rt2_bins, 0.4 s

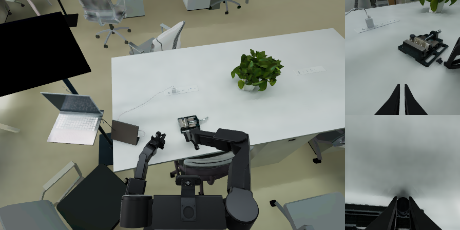R 534 -57 15, 32 13 -94, -38 93 0, 16. L 516 122 78, 80 -52 -30, -55 -84 0, 6. Camera -82 46 1257, 55 1 -84, 0 -100 -1

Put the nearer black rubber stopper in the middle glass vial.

0 128 128 140 128 128 128 226 128 128 128 128 128 128 237
